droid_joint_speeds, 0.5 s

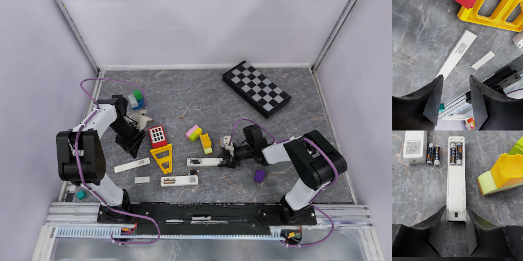R joints 27 97 27 20 -54 -43, 213 -59 24, -2 90 -44, 100 2 0, 29. L joints 2 95 63 -65 14 43, 231 296 75, -11 -25 -96, -63 -73 26, 42. Camera -161 7 953, 49 3 -87, 1 -100 -3

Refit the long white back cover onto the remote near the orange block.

[0.00, 0.00, 0.00, 0.00, 0.00, 0.00, 0.79, 0.64, -0.24, -0.30, -0.02, 0.23, 1.25, 0.50]
